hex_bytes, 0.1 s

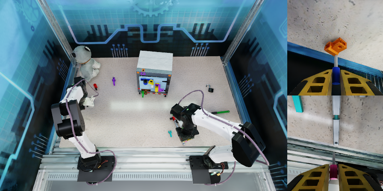R 214 909 258, 4 97 -24, 97 2 26, 9. L -433 914 456, -51 86 -3, 32 16 -93, 9. Camera 984, -1 86 51, 100 1 0

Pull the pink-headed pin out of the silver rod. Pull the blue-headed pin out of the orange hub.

800800800800800800FFF7F87FF7F1800800800FFF
